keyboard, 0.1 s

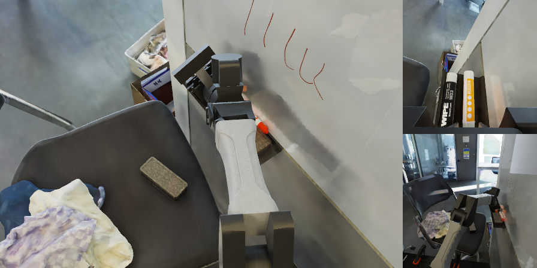R 38 696 508, -23 57 79, 76 -39 51, 29. Camera 829, 0 87 49, 100 0 0

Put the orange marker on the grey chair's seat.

-
